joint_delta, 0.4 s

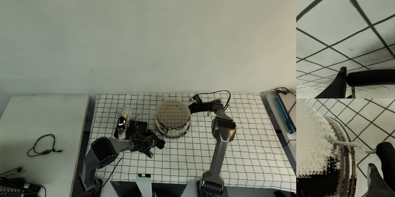R joints -12 138 -95 60 66 -87, 482 -235 41, 21 76 -61, 69 -56 -46, 23. L joints -56 114 -56 89 12 78, 283 -50 31, 49 -36 -79, 64 77 4, 81. Camera -119 -26 1066, 56 3 -83, 2 -100 -3

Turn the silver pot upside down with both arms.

R503549452529502479496 L505532475488494495466
